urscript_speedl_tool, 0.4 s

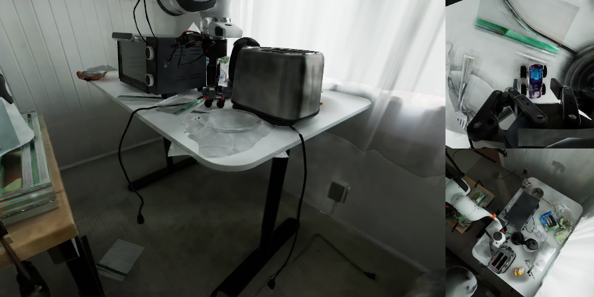R -27 191 725, -2 100 -1, 9 1 100, 63. Camera 236, 1 49 87, 100 -2 0

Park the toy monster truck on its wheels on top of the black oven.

speedl(in_tool([-0.001, 0.001, -0.001, 0.01, 0.00, 0.00]), a=5)
rq_move(200)
